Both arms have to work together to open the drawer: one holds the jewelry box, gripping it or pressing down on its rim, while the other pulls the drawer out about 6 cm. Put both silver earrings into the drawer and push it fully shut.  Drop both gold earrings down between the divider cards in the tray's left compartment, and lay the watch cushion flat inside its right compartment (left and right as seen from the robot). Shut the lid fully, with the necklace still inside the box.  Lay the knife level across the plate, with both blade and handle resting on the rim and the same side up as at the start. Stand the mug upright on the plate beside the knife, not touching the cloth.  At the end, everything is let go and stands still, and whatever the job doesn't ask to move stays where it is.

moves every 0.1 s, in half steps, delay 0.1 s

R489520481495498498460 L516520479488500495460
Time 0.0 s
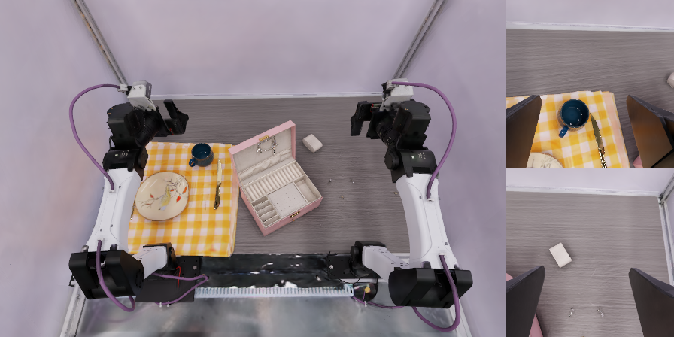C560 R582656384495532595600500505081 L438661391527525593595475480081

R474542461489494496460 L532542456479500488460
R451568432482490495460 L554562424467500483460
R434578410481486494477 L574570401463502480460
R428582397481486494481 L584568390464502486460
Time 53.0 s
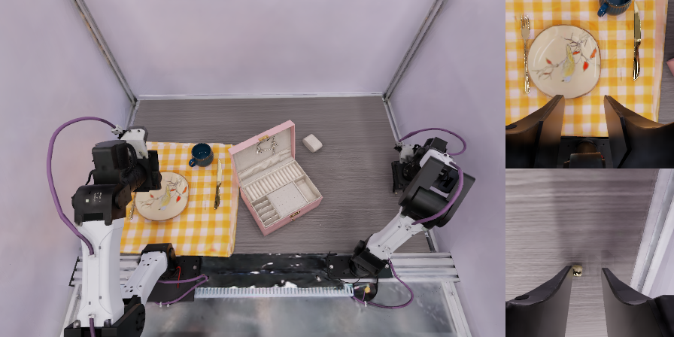C560 R632734362504596526600496502030 L428668344501567574600499499040

R482516486495492503500
R483514488495494503500
R488510493496496502500
R495504498
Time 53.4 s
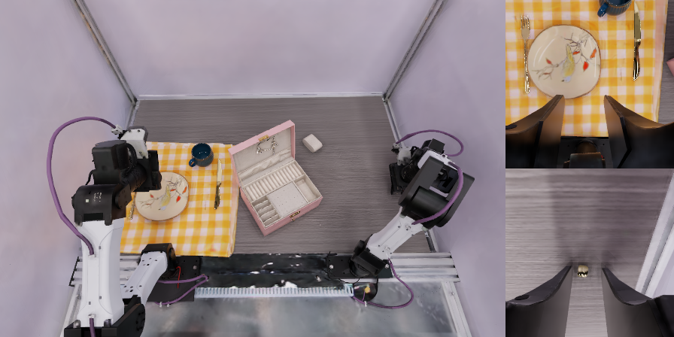C560 R630736361502597524600497504030 L428668344501567574600499499040

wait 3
R499498498
R499496498
R499496498
R499496498
R499496498500500500470
R499496498498500501470
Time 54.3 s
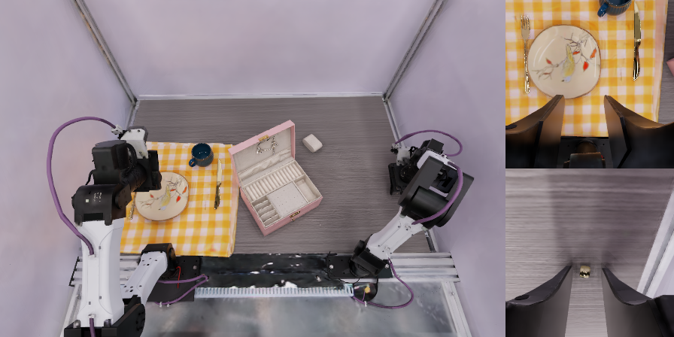C560 R630736361502597524600497505019 L428668344501567574600499499040

R499496498498500501481
R499496498498500501492
R499496498500500500492
R500496500500500500492
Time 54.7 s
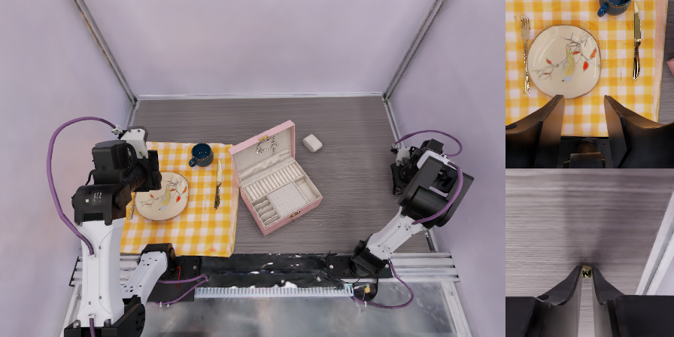C560 R629736361502597524600497505009 L428668344501567574600499499040

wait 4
R488472490497496504492
R475446481493490508492
R440424478497470508492
R415404486507452505492
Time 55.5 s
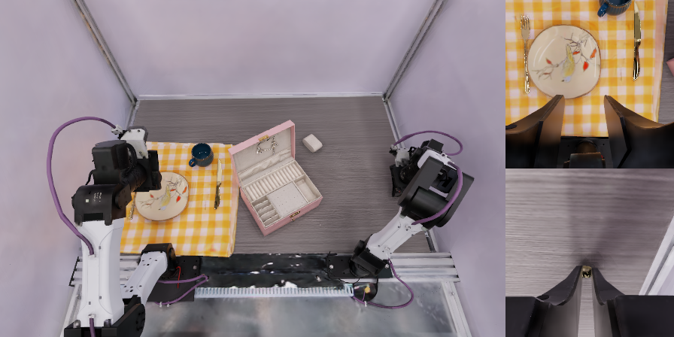C560 R627733358498598519600500508009 L428668344501567574600499499040

R377412480514434506492
R350432471514424511492
R332460453508422516492
R330472448502422517492
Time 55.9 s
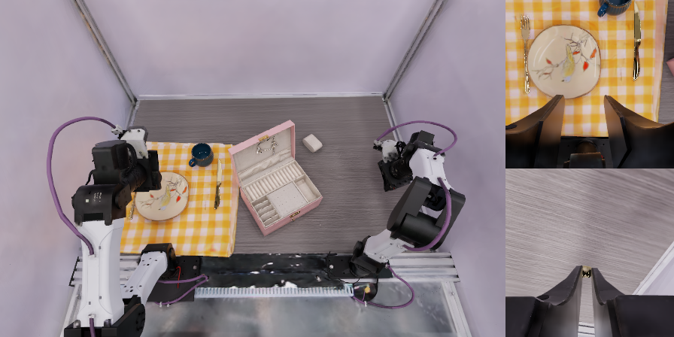C560 R607719356491596525590498543009 L428668344501567574600499499040

R334472452502422517492
R337470453503422516492
R338472455503422516492
R338476455502420517492
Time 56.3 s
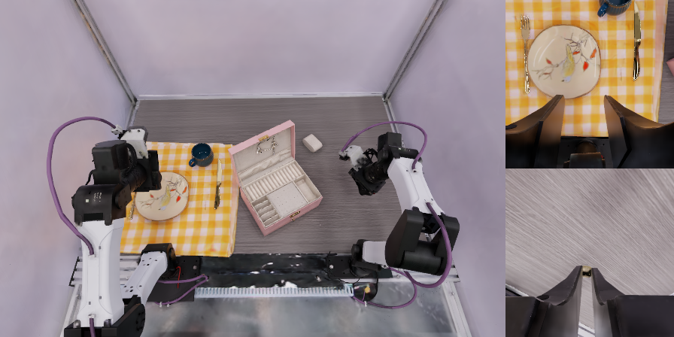C560 R582713350477595521564499577009 L428668344501567574600499499040

R337478457500416518492
R336480460498414519492
R336478465498410519492
R333472473499408521492
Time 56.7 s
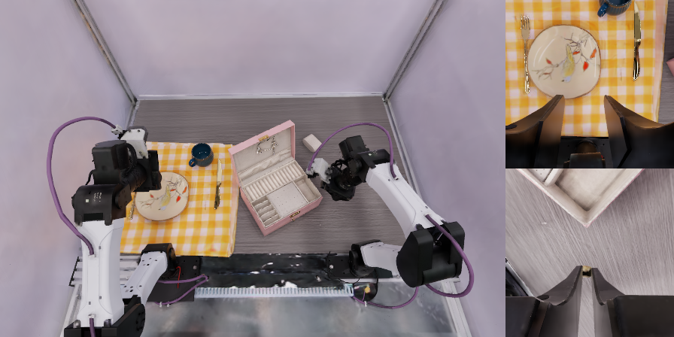C560 R557710343465593506521501598009 L428668344501567574600499499040

R332476475495404522492
R335480472493404521492
R338482470492404520492
R342482468492406520492
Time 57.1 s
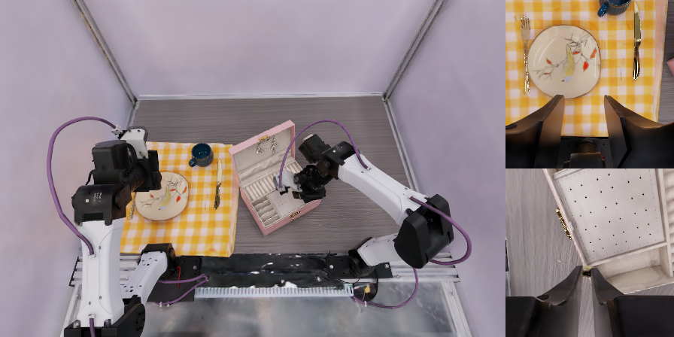C560 R529707339462591482464503593009 L428668344501567574600499499040

R356488475494418519492
R370494481494432516492
R415516486493456512492
R451532486492476506492
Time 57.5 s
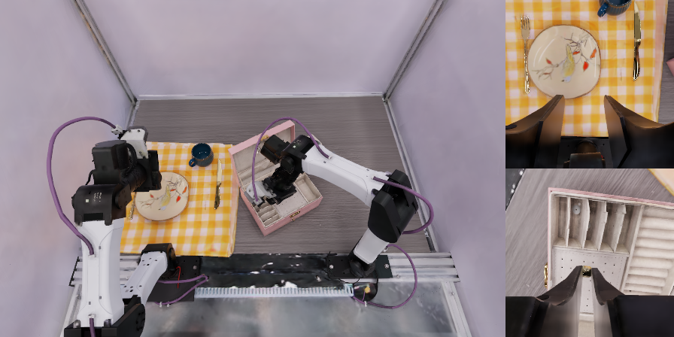C560 R511707337465589470437501577009 L428668344501567574600499499040

R480528487491490504492
R488518493494496505492
R489514492492498506492
R489514492491500504492
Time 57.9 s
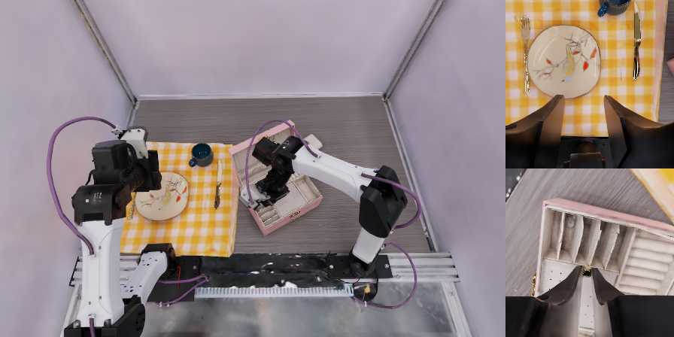C560 R510709337466589469434501575009 L428668344501567574600499499040

R490514489491500504492
R491514491491500504492
R492512493493500504492
R493508495
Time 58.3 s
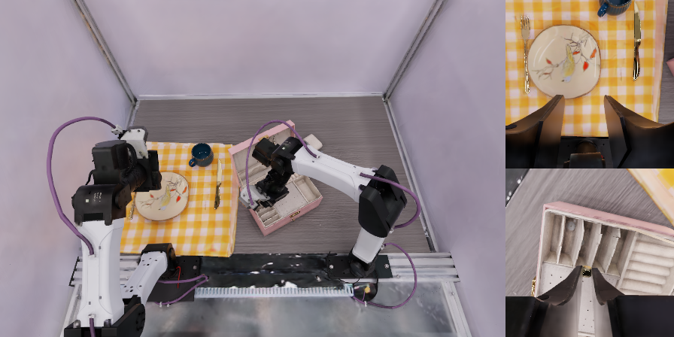C560 R509710336465587466434503575009 L428668344501567574600499499040

R495502498
hold
hold
hold
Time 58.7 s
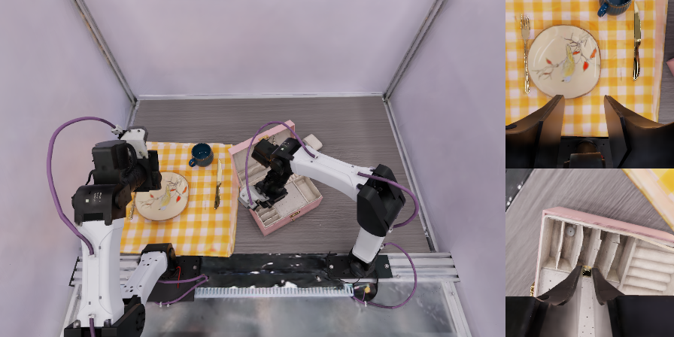C560 R509710335464587465433502575009 L428668344501567574600499499040

hold
R498508501
R492514502503500501492
R494522496
R496528491501500497492
R496520493
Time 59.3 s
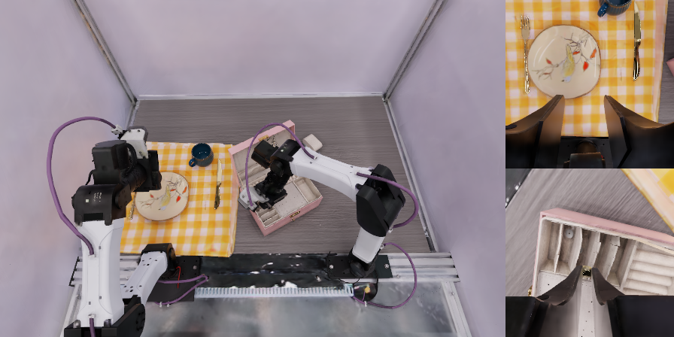C560 R508713335464587465433502574009 L428668344501567574600499499040

R495508498
R497502504502502499514
R499502503502502499509
R501502502501502497507
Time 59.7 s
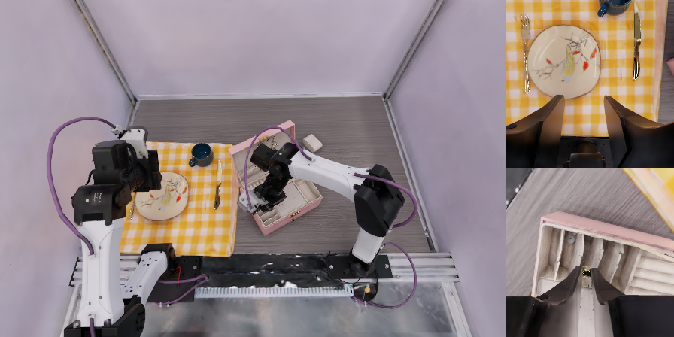C560 R508714334464587465432502574019 L428668344501567574600499499040

hold
hold
hold
hold
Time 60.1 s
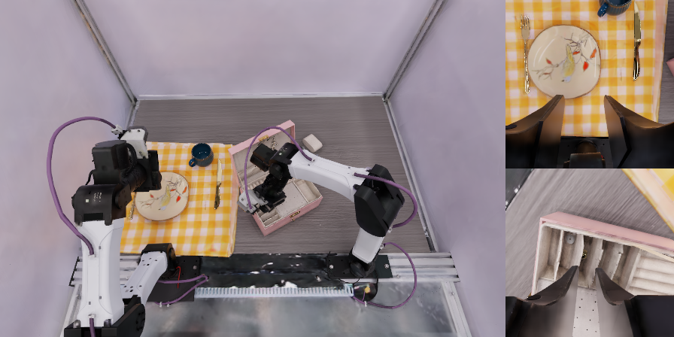C560 R508714334464587465433502574018 L428668344501567574600499499040

hold
hold
R504474507500510500500
R508446512497520499500
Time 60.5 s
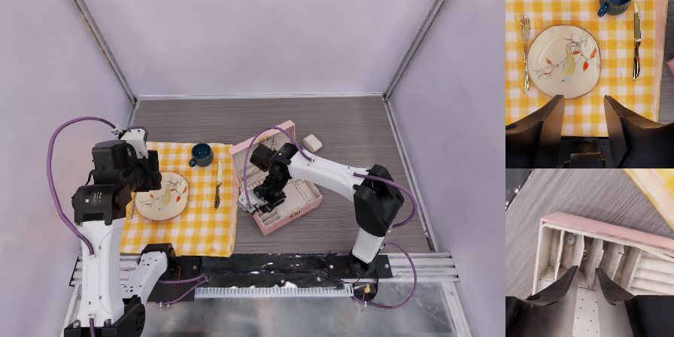C560 R508714334465587465433503575018 L428668344501567574600499499040

R522434545502556508540
R536426583507586519540
R565438606511612523540
R580448617515624526531
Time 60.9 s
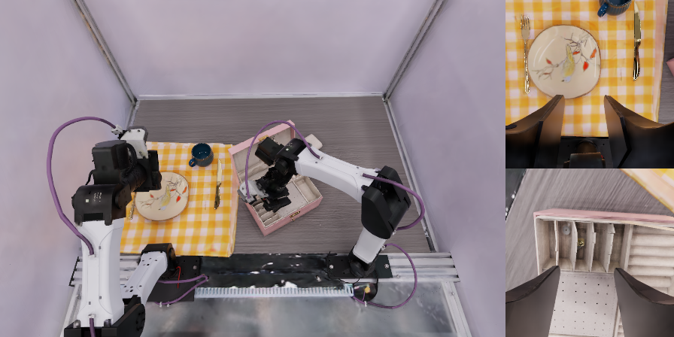C560 R515708343451586482467501595067 L428668344501567574600499499040

R583460615515626526526
R583468615513626527513
R585470619515626526500
R590468621515628526500
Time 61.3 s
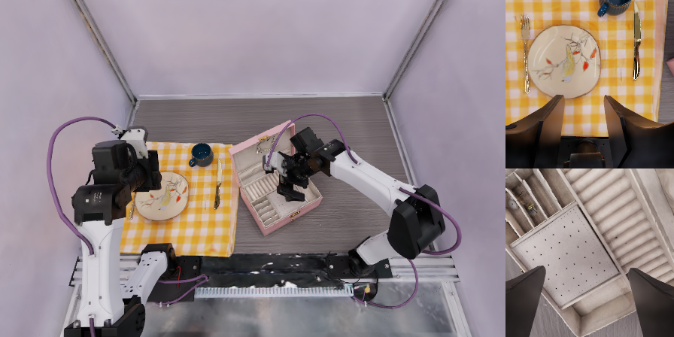C560 R528707355445583513521499598086 L428668344501567574600499499040

R592468620516630523500
R596468618516630523500
R596476618513632518500
R596482618508634516500
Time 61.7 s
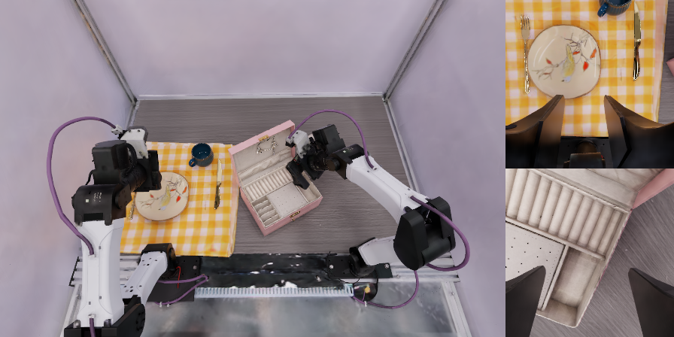C560 R543707371462580547578500562086 L428668344501567574600499499040

R588496617501634511500
R580508619493632508500
R568506625489626505500
R562506621484622503500
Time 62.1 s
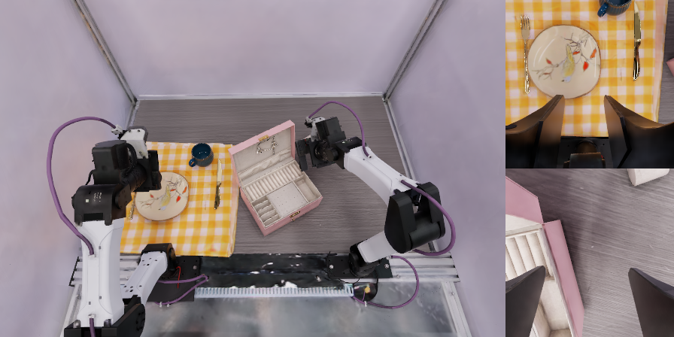C560 R551712384488584553599504515086 L428668344501567574600499499040

R552506606480608501500
R544510590475594499500
R539510570476580496500
R537508558476570496500
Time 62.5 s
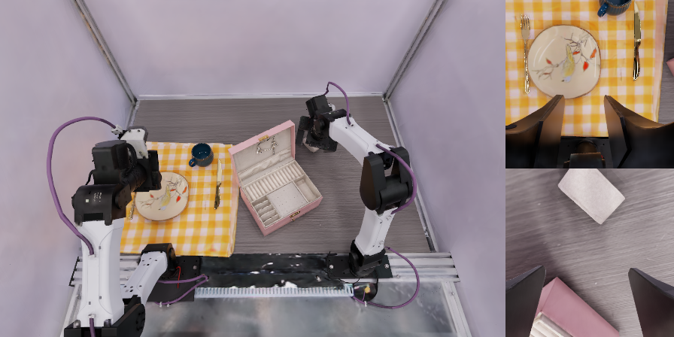C560 R554716402509590542595504469086 L428668344501567574600499499040

R537504549478562495500
R538502541479556494500
R534498550488544495500
R530496557496534495500
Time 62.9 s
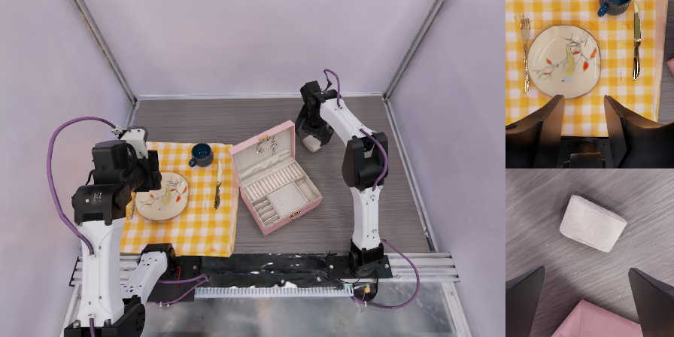C560 R555719413517594529584501446086 L428668344501567574600499499040

R528490540500522496500
R528486517499516494500
R532484498498510492500
R529480499501508493500
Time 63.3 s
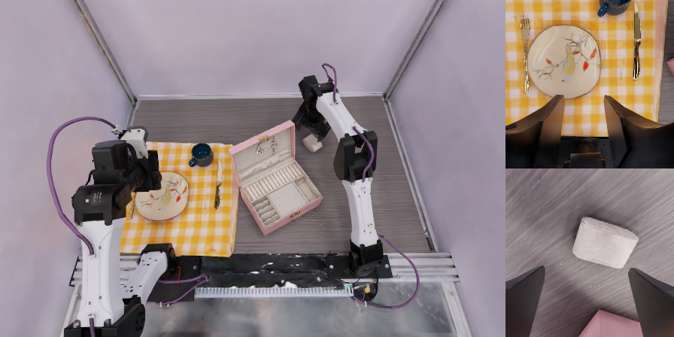C560 R555720417519595526580501440086 L428668344501567574600499499040

R529482504504506494500
R528482506505506493500
R526484507505504493500
R519484506505504496500
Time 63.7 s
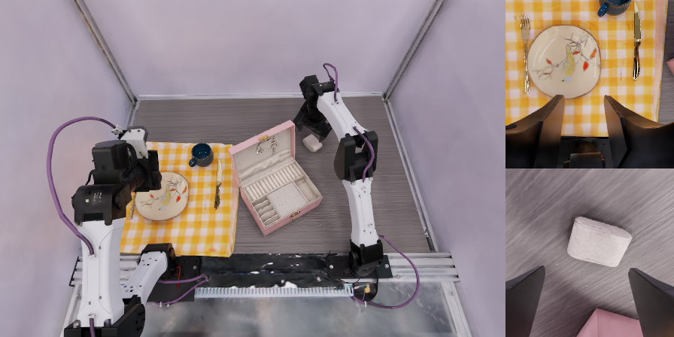C560 R558720417522594526579499438086 L428668344501567574600499499040

R509484505
R502486504
R497490504
R496492502
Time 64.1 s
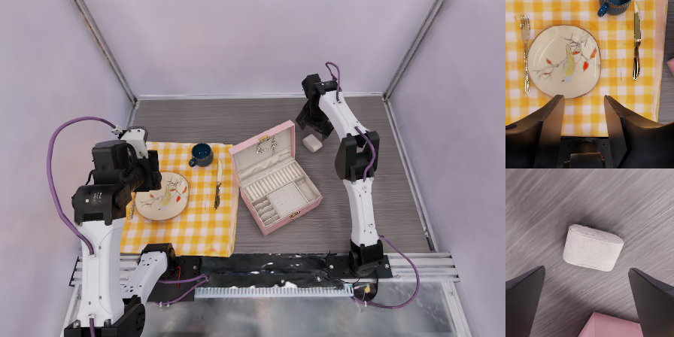C560 R559719418523594526578498438086 L428668344501567574600499499040

R496492500
R496494500
R497496499
R497496499
R497496499
R497496499
R500496500
R500496500
hold
R497496499
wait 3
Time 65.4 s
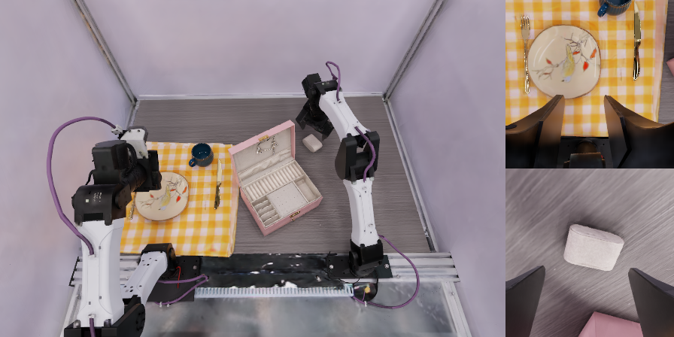C560 R559718418523594527578499438086 L428668344501567574600499499040

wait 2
R499504498
R500504500
R504518500503524501500
R509532500505550502500
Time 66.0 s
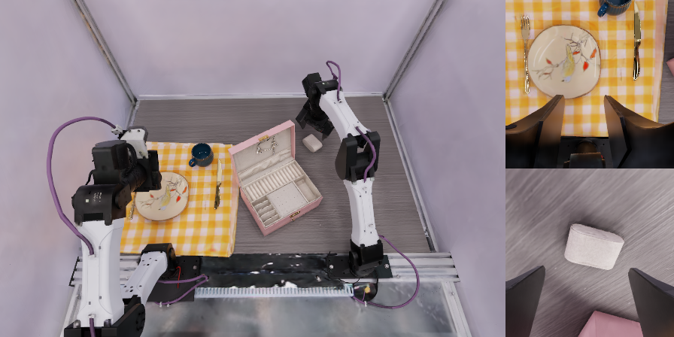C560 R558718418523594527577500437086 L428668344501567574600499499040

R511548499505552502500
R512556503506546499500
R510564506505528497500
R506562513505512497500
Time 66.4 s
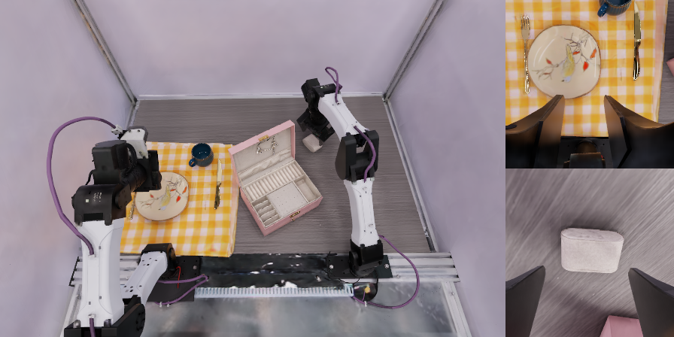C560 R559726415526594521562500422086 L428668344501567574600499499040

R507556510505504496500
R508554503502502495500
R508540503
R508522507
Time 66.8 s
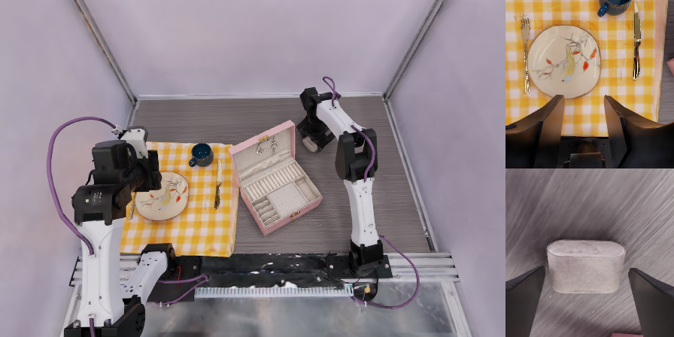C560 R560734414527594519561498421086 L428668344501567574600499499040

R506508513505502496500
R507506510
R508506507
R508506507
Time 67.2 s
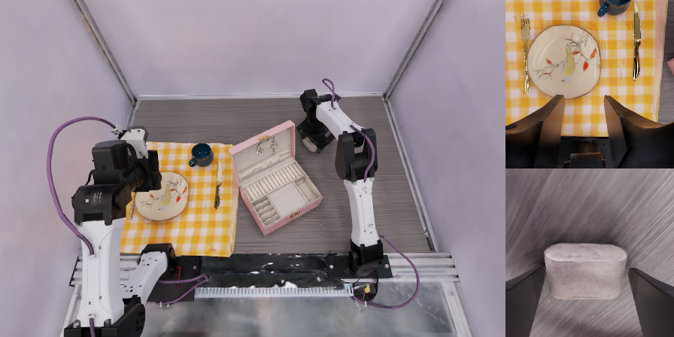C560 R560734415527594520561499420086 L428668344501567574600499499040

R507506505
R504506505
R502506504
R501508502
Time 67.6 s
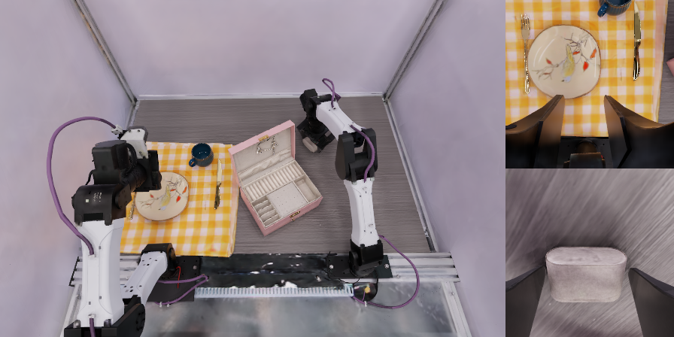C560 R560734415529593521560499420086 L428668344501567574600499499040

R500508500
R500508500
R498506501
R500506500
R500506500
R500506500
R500506500
R499506498
R499506498
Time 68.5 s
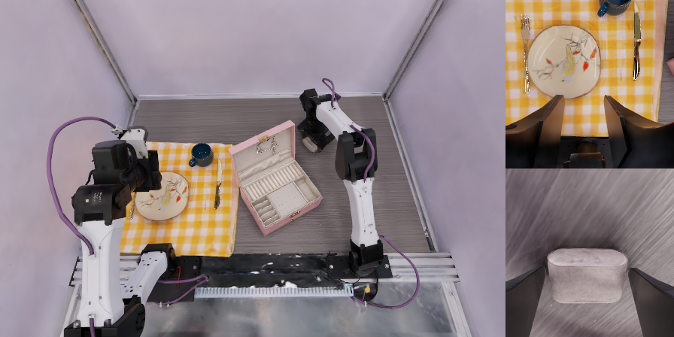C560 R560734416529593521560499420086 L428668344501567574600499499040

R499504498
hold
hold
hold
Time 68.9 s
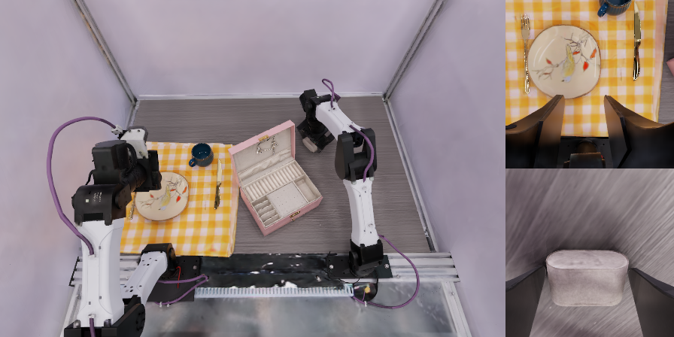C560 R560735416529593521560499420086 L428668344501567574600499499040

hold
R499500498500500500474
R499500498500500500474
R501500497500500500481
R501500497500500500492
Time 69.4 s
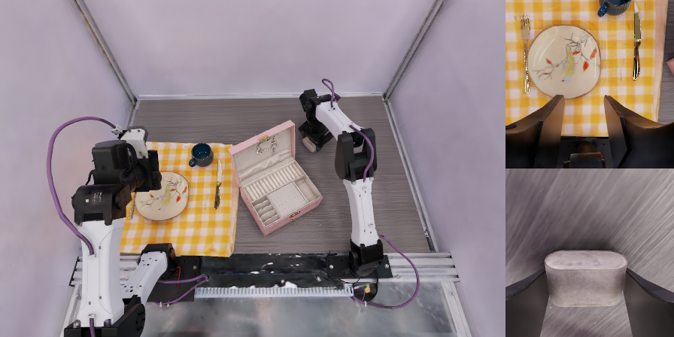C560 R560735416529593521560499420069 L428668344501567574600499499040

R501500497498500501492
R499500498500500500492
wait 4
R501478493496494500490
R501456488493488499490
R496424491500462500490
R490394498508436503490
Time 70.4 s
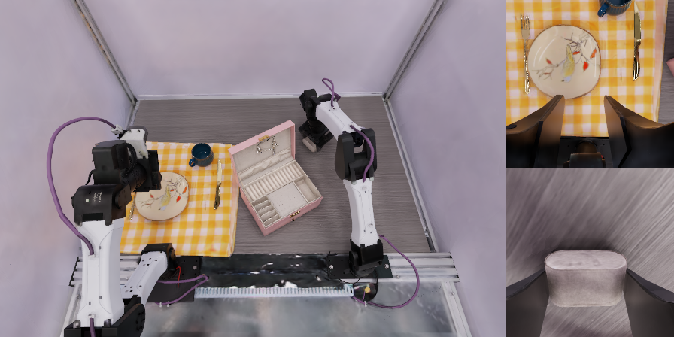C560 R561732415529593520563497422069 L428668344501567574600499499040

R486396485512408503490
R481394478520390504490
R481408465521378506490
R481424460521372506490
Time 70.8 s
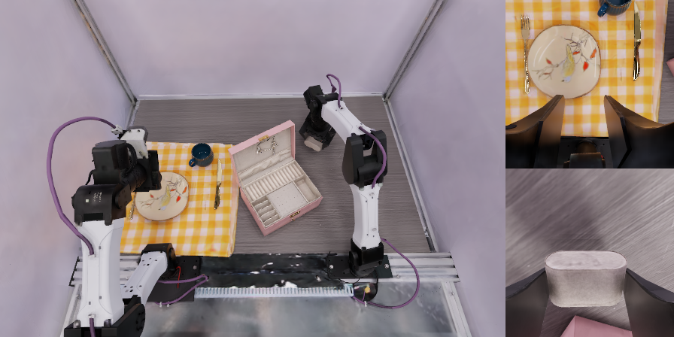C560 R560722408517594530589498455069 L428668344501567574600499499040

R482440455518368505490
R483448451516368506490
R482448449517368507490
R480446445518368509490
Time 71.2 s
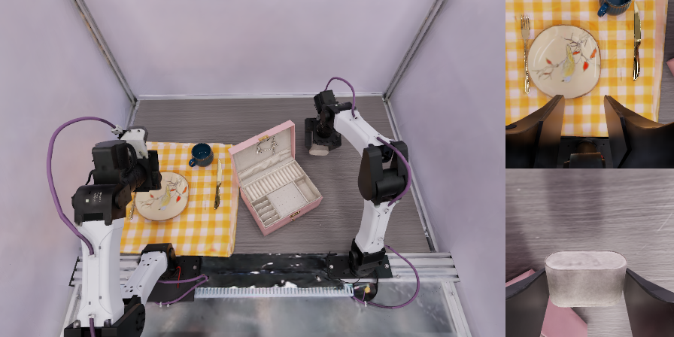C560 R559716395492594534598502518069 L428668344501567574600499499040

R475446439518368509490
R472448434517368512490
R464456422512368512490
R462462409508368512490
